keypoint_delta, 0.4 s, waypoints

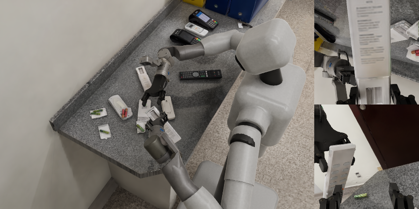R -21 1012 839, -26 6 -96, -86 45 26, 64. L 0 993 745, -2 53 85, -80 50 -33, 45. Camera 1169, 0 77 63, 100 0 0

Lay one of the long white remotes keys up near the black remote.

R521499496532469506518473482 L496499497517456530499470506
